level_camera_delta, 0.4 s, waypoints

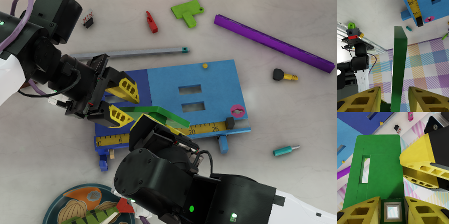R 2 601 243, -24 50 83, -78 -61 14, 22. L -40 628 284, 77 61 -17, 31 -13 94, 27. Camera 859, 4 91 41, 100 -4 0

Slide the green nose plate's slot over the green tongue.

R500500499500500501478 L519510496504501499499
